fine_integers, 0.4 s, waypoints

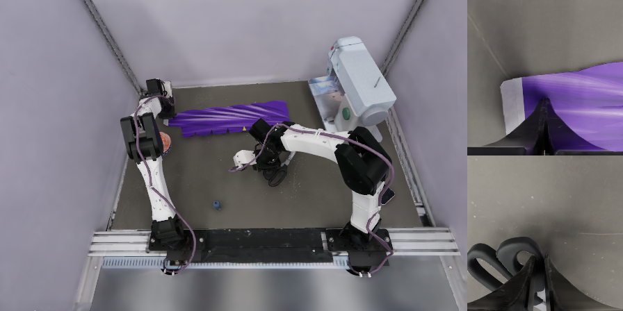R 254 -18 57, -4 34 -94, 96 26 5, 10. L 558 402 19, 57 1 -82, 5 -100 2, 0. Camera -179 17 932, 49 9 -87, 2 -100 -10
25414,-1834,5676,-17412,-22884,-3600,1045,55761,40216,1913,29912,832,9317,0

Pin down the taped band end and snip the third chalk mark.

24694,-1394,1831,-16855,-22715,-2463,0,55354,40911,1423,30147,1032,9147,87
